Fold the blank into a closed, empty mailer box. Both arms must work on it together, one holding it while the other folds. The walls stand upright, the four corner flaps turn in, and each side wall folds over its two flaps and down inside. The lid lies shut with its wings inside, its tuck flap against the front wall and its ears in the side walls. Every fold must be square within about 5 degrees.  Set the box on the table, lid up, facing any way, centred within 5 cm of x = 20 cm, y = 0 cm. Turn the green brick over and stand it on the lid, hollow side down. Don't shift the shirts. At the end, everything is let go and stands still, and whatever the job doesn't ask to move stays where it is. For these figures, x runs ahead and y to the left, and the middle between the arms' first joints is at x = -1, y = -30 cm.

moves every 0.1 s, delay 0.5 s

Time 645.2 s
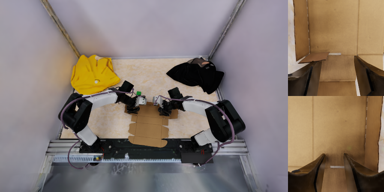C561 R522714335431572506511502599033 L486709339565575493491499400055

R516520486493503492500 L504504498497456499500
R516520486493503492500 L503501503499453498500
R516520486493503492500 L502497507500451498500
R516520486493503492500 L501496508501450497500
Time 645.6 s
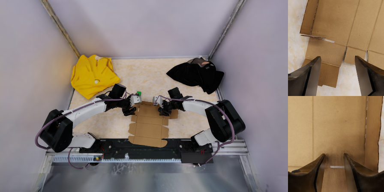C561 R522714335431572506511502599033 L481699336568572514520500402062

R516520486493503492500 L499498507501450498500
R516520486493504492500 L497498506501449498500
R516520486493503492500 L495499505501449499500
R516520486493503492500 L495498504501449500500
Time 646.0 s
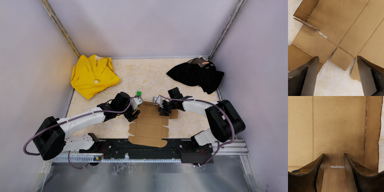C561 R522714335431572506511502599033 L482700330559574534552497415065

R516520486493504492500 L495497504502449500500
R516520486493503492500 L490511506500461498500
R516520486493503492500 L484526509498473497500
R516520486493503492500 L482525510499484499500
